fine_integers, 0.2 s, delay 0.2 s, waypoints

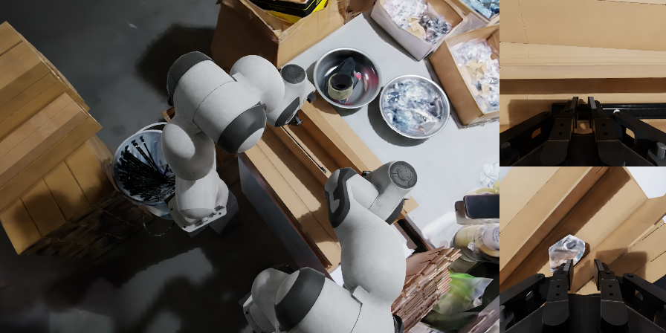R 378 -115 122, 1 3 -100, -67 -74 -3, 26. L 394 258 41, 4 -3 -100, 3 -100 3, 13. Camera -32 -59 1249, 16 21 -96, 79 -62 0
37844,-11476,12247,-28953,11223,31,2584,39367,25751,4123,31116,526,612,1273

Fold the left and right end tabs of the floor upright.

40470,-22937,10926,-30680,599,-8,2809,39096,34205,4063,31358,415,992,2317
